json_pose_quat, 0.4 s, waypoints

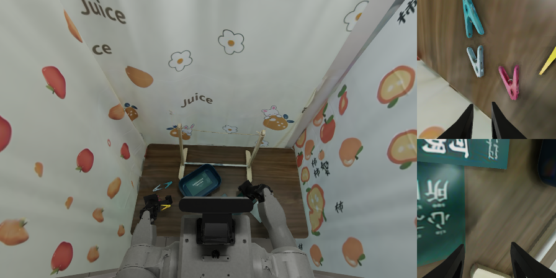R 375 -163 68, 28 36 -89, 66 60 45, 45. L 317 336 93, 56 15 -82, -79 -22 -58, 18. Camera 45 13 1304, 47 2 -88, 2 -100 -1
{"right": {"position": [0.375, -0.163, 0.068], "rotation": [0.057, 0.383, 0.893, 0.228], "gripper": 0.045}, "left": {"position": [0.317, 0.336, 0.093], "rotation": [0.239, -0.758, 0.577, -0.186], "gripper": 0.018}}

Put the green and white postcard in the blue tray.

{"right": {"position": [0.344, -0.217, 0.055], "rotation": [0.070, 0.379, 0.901, 0.200], "gripper": 0.046}, "left": {"position": [0.317, 0.336, 0.094], "gripper": 0.019}}
